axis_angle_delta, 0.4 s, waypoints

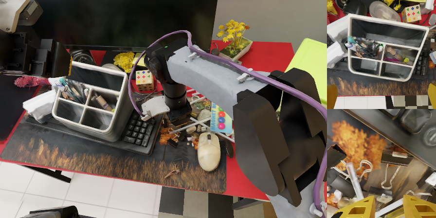R 340 47 39, -2 0 -100, 89 46 -2, 25. L 279 298 302, 45 -1 -89, 0 -100 1, 93. Camera 56 -1 558, 50 15 -85, 15 -98 -8

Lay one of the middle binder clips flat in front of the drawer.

right position: -0.4 1.3 -0.6; rotation: -0.84 0.01 -0.54 0.2; gripper: 2.4
